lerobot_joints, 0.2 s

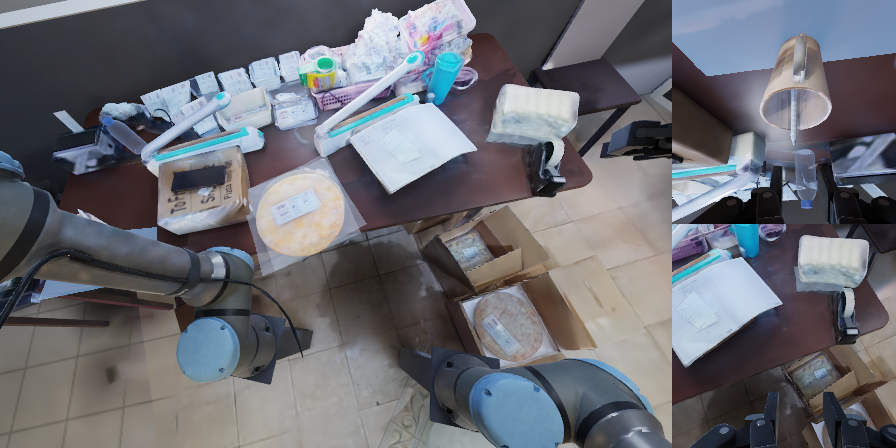R joints -72 -54 -110 -78 82 15, 374 -342 435, 50 0 -86, 1 -100 1, 38. L joints 13 -103 -103 -73 44 -77, 197 855 205, 71 6 -70, -9 100 0, 30. Camera 81 -6 749, 38 14 -92, 17 -98 -8
{"right_j1.pos": -72.5, "right_j2.pos": -53.6, "right_j3.pos": -110.3, "right_j4.pos": -78.2, "right_j5.pos": 82.4, "right_j6.pos": 14.6, "right_grip.pos": 43, "left_j1.pos": 13.4, "left_j2.pos": -103.5, "left_j3.pos": -103.5, "left_j4.pos": -73.0, "left_j5.pos": 44.3, "left_j6.pos": -77.4, "left_grip.pos": 34}

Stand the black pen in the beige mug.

{"done": true}
